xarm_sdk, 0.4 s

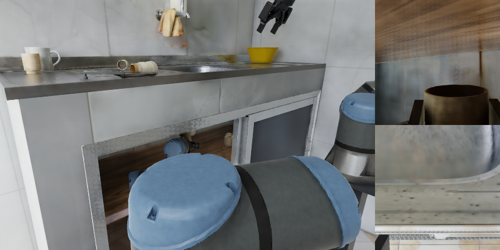R 381 -390 142, 49 0 -87, 0 -100 0, 87. L 652 -219 -358, 63 -72 -31, 75 66 -2, 49. Camera -169 465 72, 73 -61 -30, -64 -77 0
right.set_servo_cartesian([381.2, -389.8, 141.7, -180.0, -29.4, 0.0])
right.set_gripper_position(848)
left.set_servo_cartesian([652.3, -218.6, -357.7, -175.8, 71.9, 135.5])
left.set_gripper_position(471)

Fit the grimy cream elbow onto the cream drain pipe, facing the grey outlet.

left.set_servo_cartesian([702.3, -219.5, -267.9, -145.8, 82.4, 159.1])
left.set_gripper_position(84)
